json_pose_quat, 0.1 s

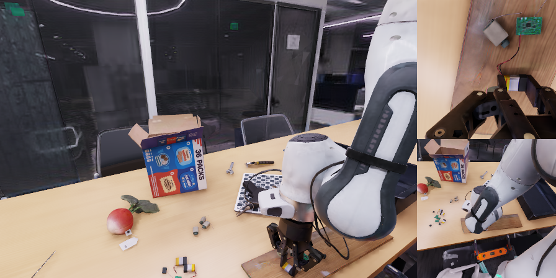R 345 121 28, 0 1 -100, -99 -14 0, 30. Camera 106 480 506, 83 -46 -32, -49 -87 -2
{"arm": {"position": [0.345, 0.121, 0.028], "rotation": [0.001, -0.757, 0.654, 0.004], "gripper": 0.030}}

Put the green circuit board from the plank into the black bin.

{"arm": {"position": [0.346, 0.096, 0.086], "rotation": [-0.004, -0.755, 0.656, 0.003], "gripper": 0.000}}
